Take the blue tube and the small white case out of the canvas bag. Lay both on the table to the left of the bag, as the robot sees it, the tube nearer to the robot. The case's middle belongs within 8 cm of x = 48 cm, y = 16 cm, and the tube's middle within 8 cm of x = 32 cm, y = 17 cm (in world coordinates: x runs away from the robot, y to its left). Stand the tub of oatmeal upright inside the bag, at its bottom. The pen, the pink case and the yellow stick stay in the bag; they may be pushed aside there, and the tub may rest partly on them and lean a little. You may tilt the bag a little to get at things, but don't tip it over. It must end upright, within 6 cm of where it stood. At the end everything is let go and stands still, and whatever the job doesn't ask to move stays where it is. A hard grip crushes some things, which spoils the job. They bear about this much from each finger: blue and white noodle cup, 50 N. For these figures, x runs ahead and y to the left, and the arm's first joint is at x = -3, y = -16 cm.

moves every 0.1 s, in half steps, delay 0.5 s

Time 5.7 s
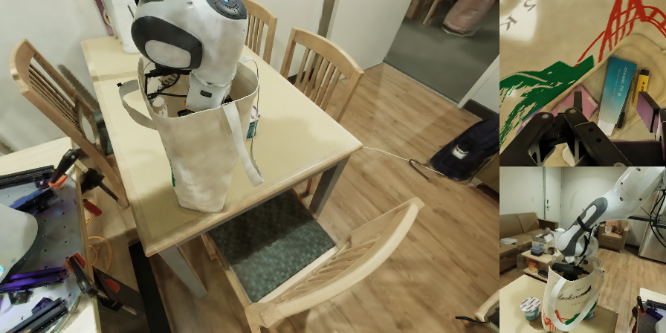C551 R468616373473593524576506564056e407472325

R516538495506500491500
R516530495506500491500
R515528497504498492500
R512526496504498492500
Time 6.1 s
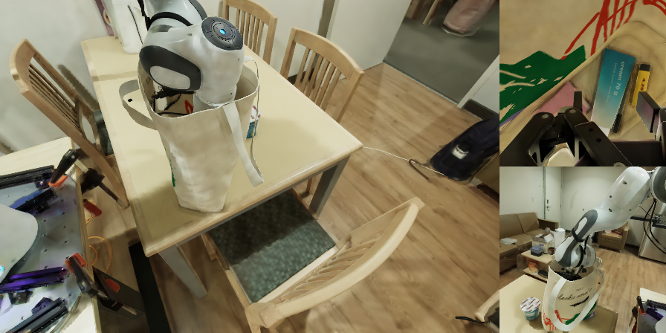C551 R470627374478594525577501564056e412478330

R511524495504498492500
R508520494502498493500
R508520491502498493500
R510520493502498493500
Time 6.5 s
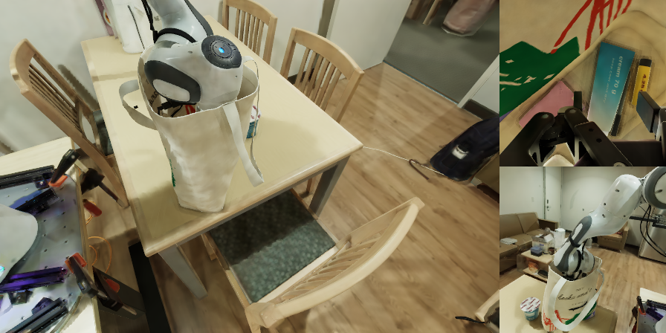C551 R472633375480594527578498563056e415481332

R508516494502498493500
R507512492502498493500
R507508492502498493500
R506504491501498494500
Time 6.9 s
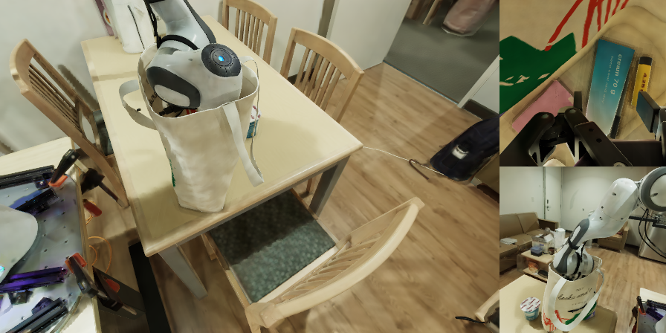C551 R472636375481594528578497563056e417483333

R506502491501498494500
R504502492501498494500
R501502492
R498502491
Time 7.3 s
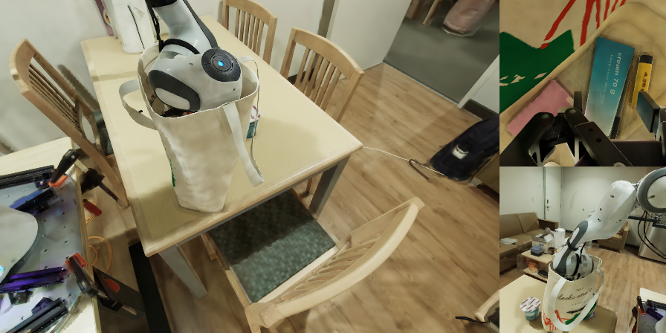C551 R473638375482594529578496562056e418484334

R495502494
R495500496
R496498498
R497498500
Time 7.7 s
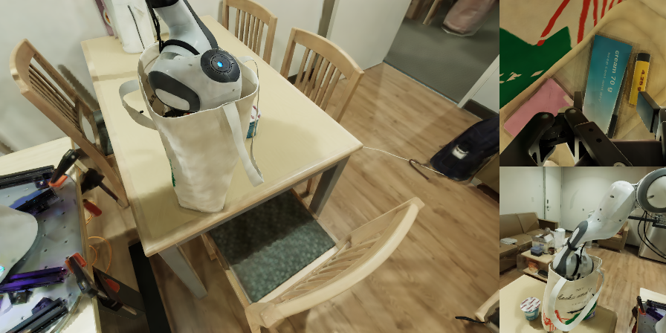C551 R474638375484594530578494562056e418484333

R498496501
R498496501
R498496501
R500496500
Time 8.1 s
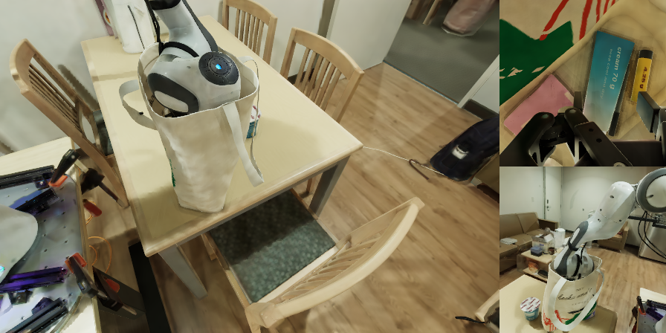C551 R474639374484594530578493563056e419484333

R500496500
R500496500
R500496500
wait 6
R497512502
R496522505501502502500
R498530507
R498532507
R500536507
R505536506
R507536510500500500500
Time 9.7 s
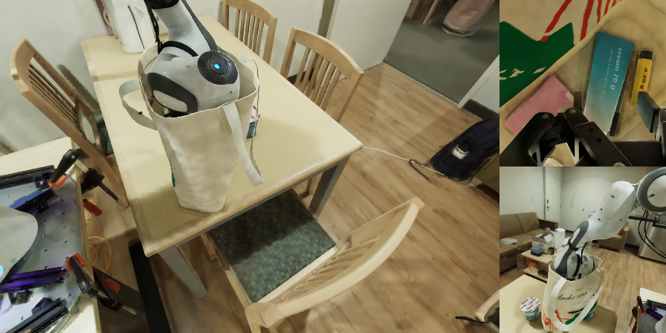C551 R473638374484594530578493562056e419484332

R510534510
R513532511
R514532512503502500500
R514528509
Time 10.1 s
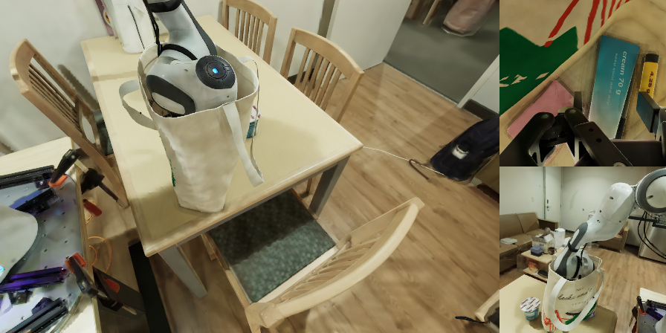C551 R472641374484594530579494562056e419485333

R514524509
R515520507
R516518508
R513518508
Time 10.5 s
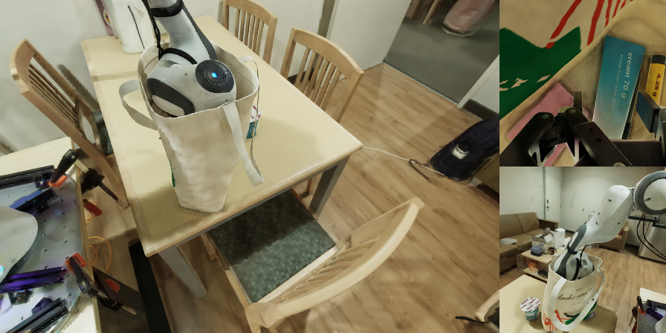C551 R471643375483594530579494561056e420486334

R513518508
R512516506
R510514503
R507508502
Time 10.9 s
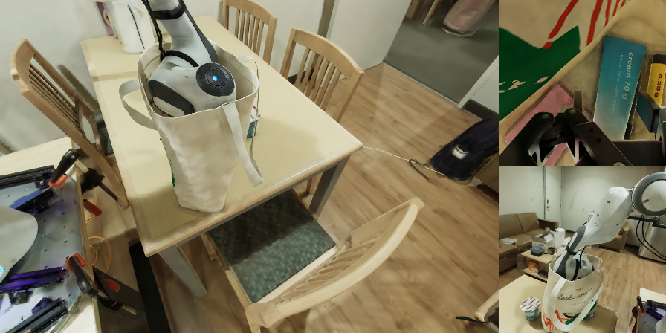C551 R471644375483594531579494561056e421487334

hold
hold
R498496501
R497496500
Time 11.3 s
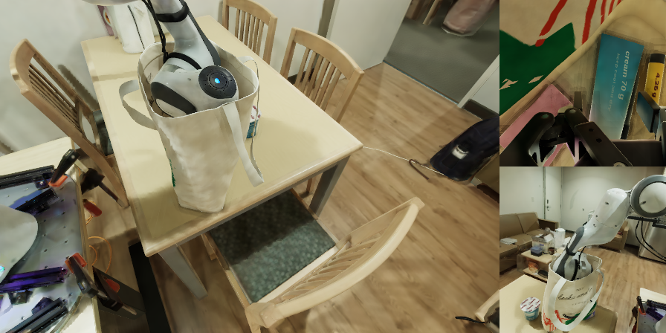C551 R472645376483594531579494561056e422489334

R496496498
R496496498
R496496498
R496496498
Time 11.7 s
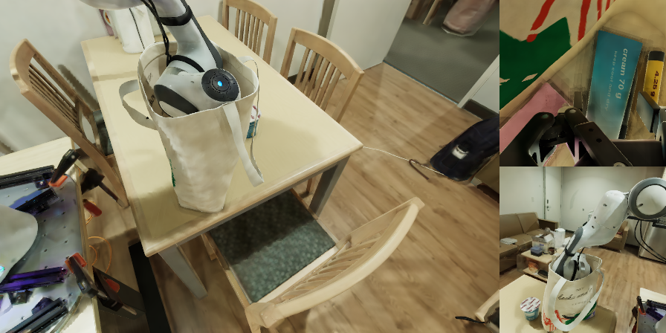C551 R473647376483594531579494561056e423490335

R496496498
R496496498
R496496498500500500460
R496496498500500500460
R496496498499500498460
R497496500499498498460
R497496500500498500465
R497498500500498500467
R498498501500500500467
R498498501500500500467
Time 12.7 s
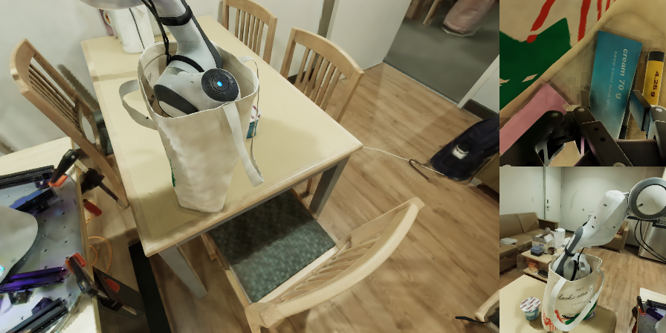C551 R473646376484594531579494561040e423490335

hold
hold
hold
hold
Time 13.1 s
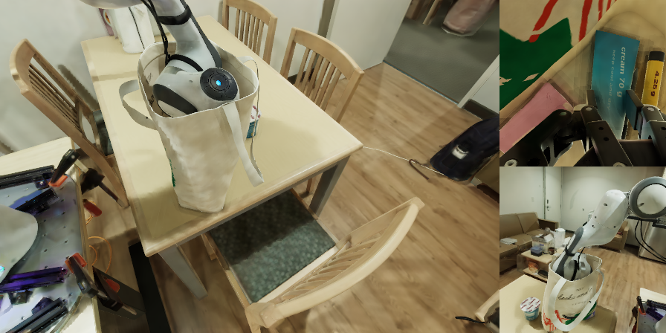C551 R473646376484594531579493561033e422489334

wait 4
R494452492495496506490
R489404485491492512490
R484360482489494515490
R480332480489498515490
R475322479489502513490
R471324474490504510490
R468330474489504505490
R468334474488504504490
R468336474488504501490
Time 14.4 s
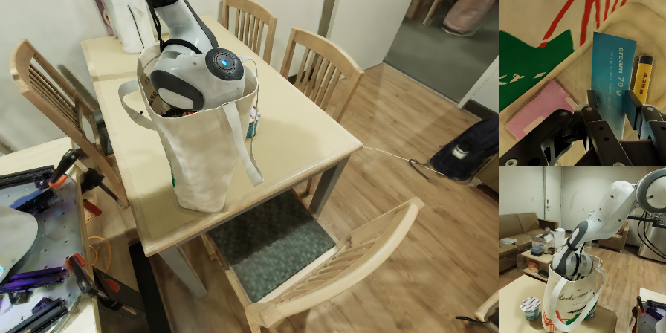C551 R472635375479594527577498564032e417483332

R471336474488504501490
R475336473486504501490
R481336474486502501490
R485336476484500499490
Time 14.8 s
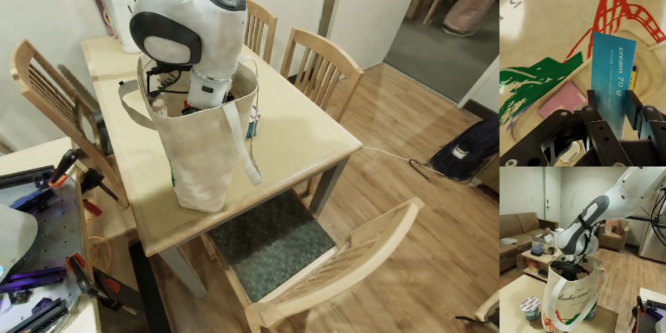C551 R470609374476594524576503564032e404470322

R493336480482500499490
R486342488481496494490
R479350498480494493490
R459400515479488488490
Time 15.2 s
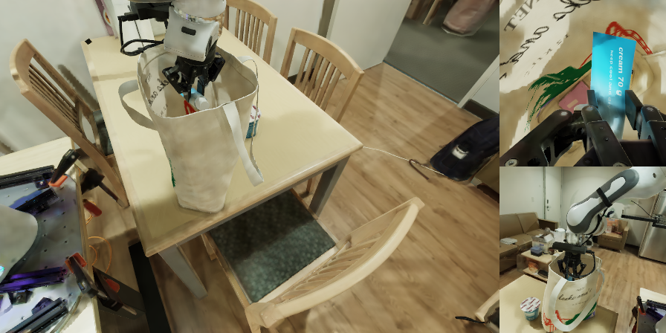C551 R466585373476595521576505564032e392462309

R446444527478484487490
R436482534477480485490
R455500523479486488490
R455514520480484490490
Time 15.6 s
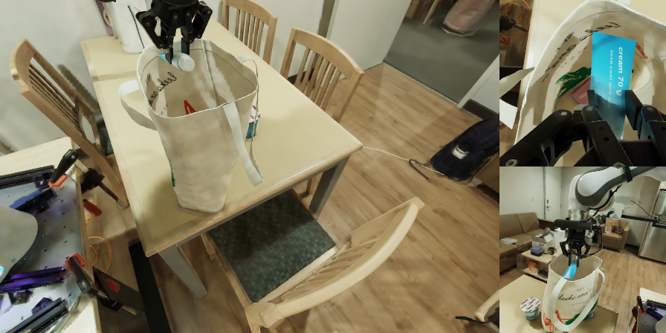C551 R462561372477596515574507567032e383459298

R455520520482482489490
R448524528483480487490
R461520524486484488490
R463526527488484487490
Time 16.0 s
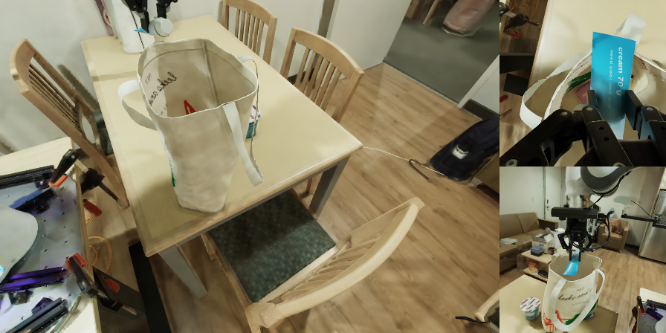C551 R452551378481598507567508574032e377458294

R465534530489482488490
R460542537489478488490
R471538531489482488490
R475546533490480490490
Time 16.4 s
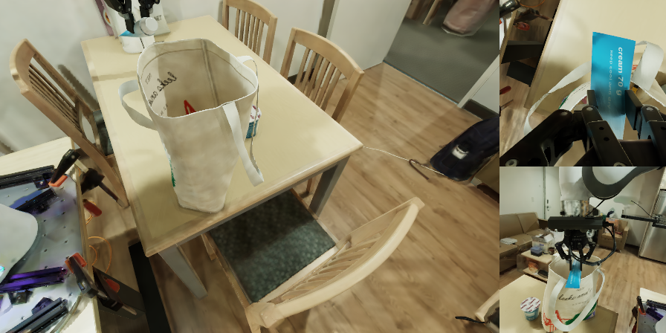C551 R442554383484599498558511580032e376458295

R477554537491478492490
R474562542491476494490
R483554535491480494490
R486560535492476496490
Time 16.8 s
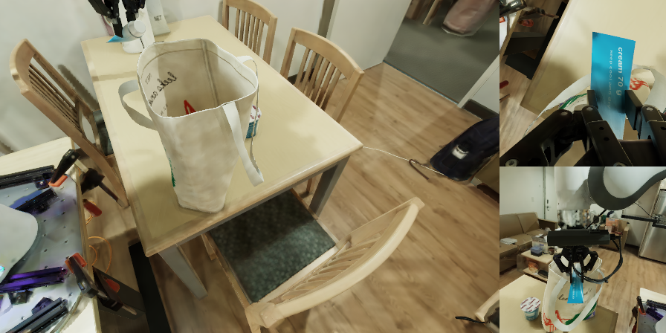C551 R432559388488599493549512586032e375458297

R488566538495474496490
R485574541496470498490
R490564534496474498490
R492570533497474502490
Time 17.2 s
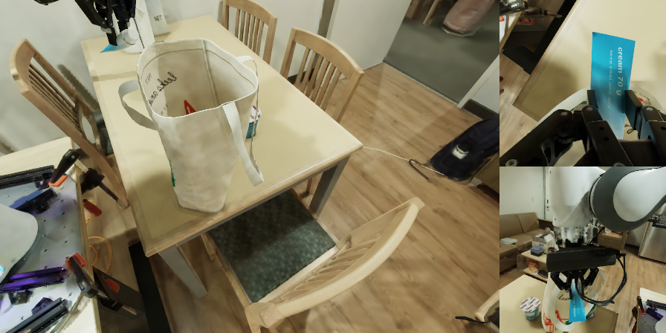C551 R424566392491599489539514591032e376458301

R495576534498472504490
R492584536499470506490
R494572532499476506490
R492578533502476509490
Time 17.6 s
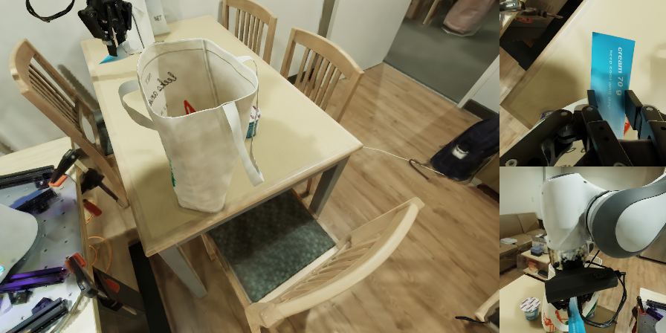C551 R418575397492599487528515595032e377459307

R494582532504474512490
R492592533505472514490
R497578527503478510490
R499584526504478512490
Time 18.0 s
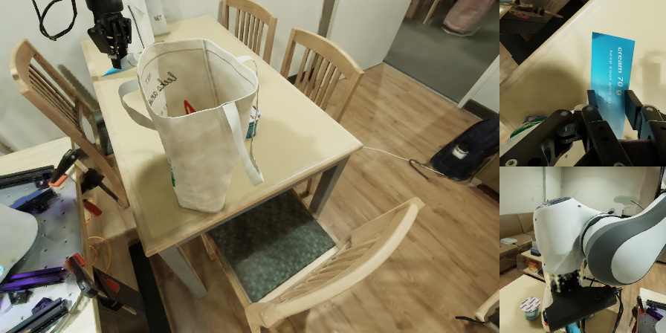C551 R415585400492599485514516598032e380460314

R500588527505476514490
R501596529506474515490
R506582525504478512490
R508586524503478515490
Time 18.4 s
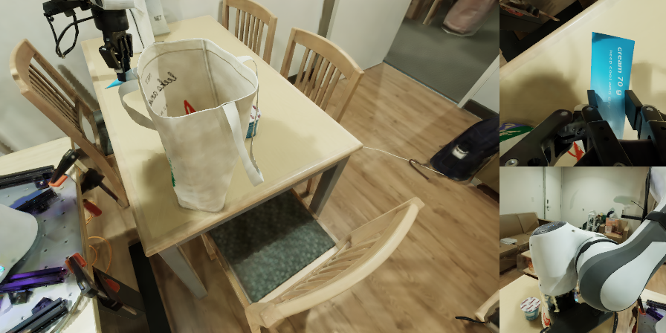C551 R412596403489598486500514599032e382463321

R510590527506476515490
R511598529507474517490
R512584526506480515490
R512590526506480515490
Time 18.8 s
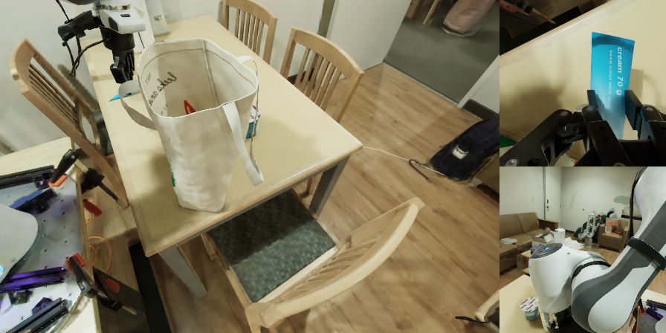C551 R410608405485598487488511599032e386467329

R512592526507480517490
R511594525507480517490
R512584523506482515490
R512576523507484512490
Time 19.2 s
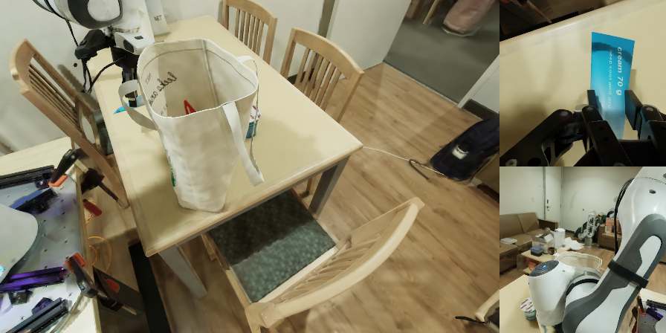C551 R409619406480597487475507597032e390472336

R512566523507486512490
R509556523507488512490
R510548520505490511490
R510542520506492508490
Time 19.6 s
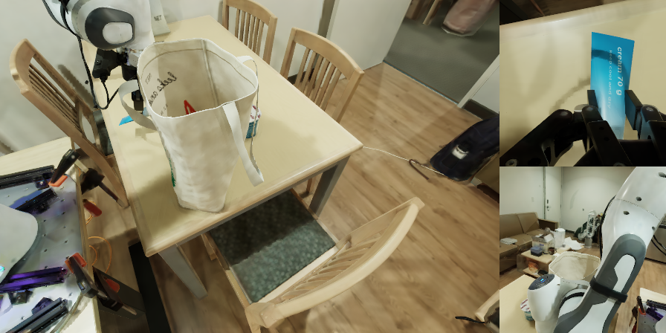C551 R409631406475596488464503593032e396478343

R510538520505494506490
R509534518505496506490
R509534516503496508490
R509534516503496508490
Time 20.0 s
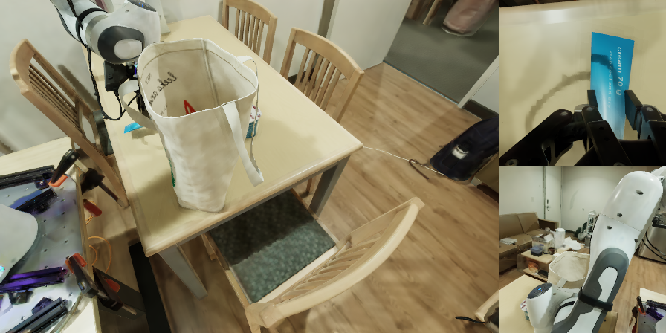C551 R409639407471595488457499590032e401484347

R511532515503498508490
R511526515504498505490
R509520516
R508516514502500503529
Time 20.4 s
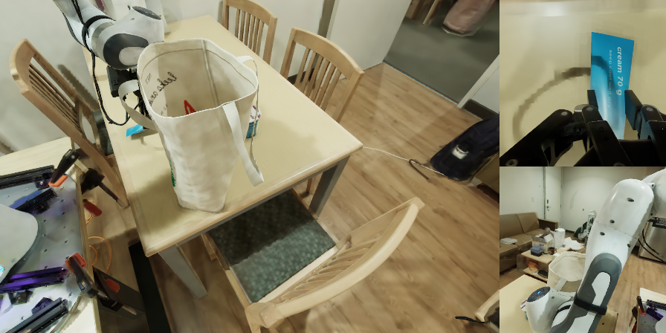C551 R409642407469594488454496589032e403487349

R508514514502500503529
R509514513502502503529
R508512511502502503521
R506512505500502503512
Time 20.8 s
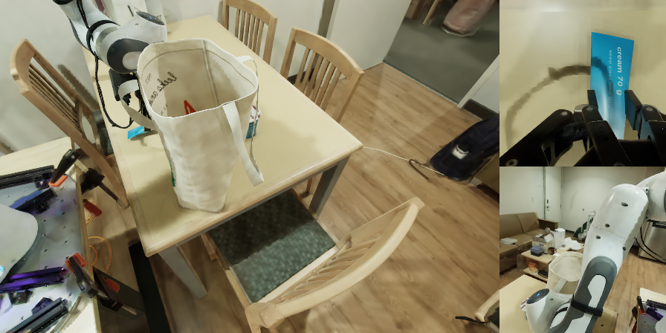C551 R409645407468594488452495588032e405489350

R502508503
R498504501
hold
R496496498
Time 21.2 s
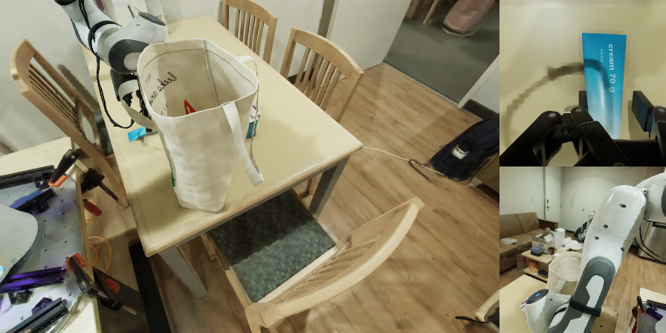C551 R410645408468594489452494588052e405489350

R498494497
R499494496
R499494496
R499494496
